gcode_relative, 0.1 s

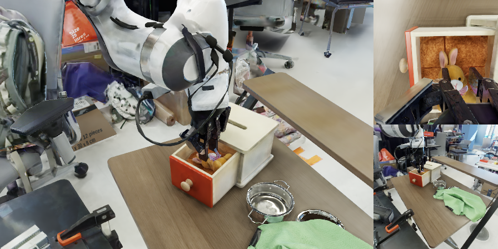R 598 156 101, 10 3 -99, 95 28 10, 27. Camera 217 -340 598, 45 69 -57, 84 -55 0

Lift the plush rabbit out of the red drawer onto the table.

G91 G1 X-4.0 Y-3.3 Z0.1 A0.0 B0.0 C0.0 S43.8
